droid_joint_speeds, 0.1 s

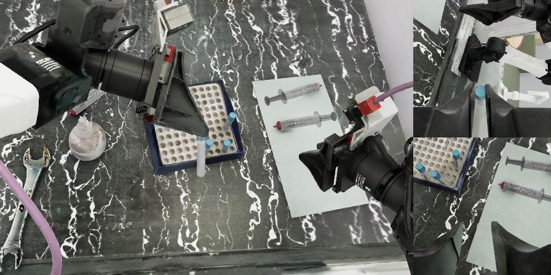R joints -3 46 33 -24 -30 -19, 257 -243 166, 73 46 -51, 53 -85 -1, 37. L joints -33 95 68 -3 60 -41, 250 -42 241, -10 -96 -25, -41 -19 89, 14. Camera 23 15 703, 41 -13 -90, 1 -99 14

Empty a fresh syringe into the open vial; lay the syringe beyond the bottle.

[0.00, 0.00, 0.00, 0.00, 0.00, 0.00, 0.60, -0.08, 0.27, 0.43, -0.90, 0.49, -1.35, 1.00]
